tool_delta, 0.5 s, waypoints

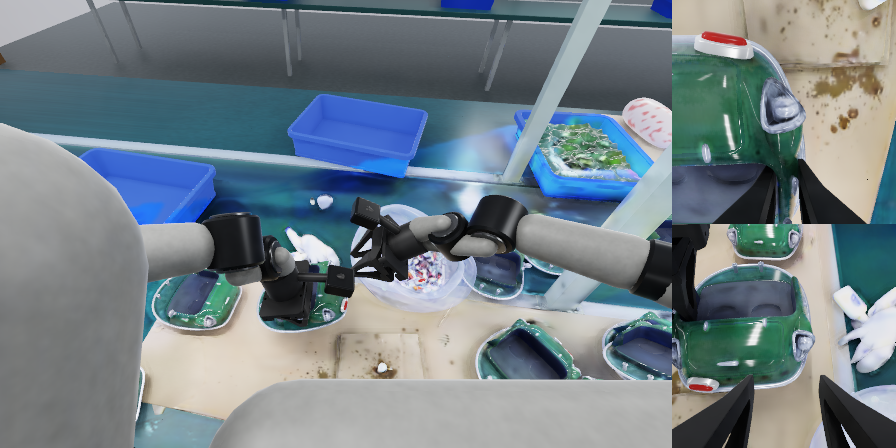R 38 483 370, -74 66 10, 14 1 99, 41. L -57 525 282, 23 97 -7, -5 -6 -100, 13. Base. Camera 651, 0 72 70, 100 0 0

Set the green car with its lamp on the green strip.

R549520549498457495502 L499500500500500500487 B500500500
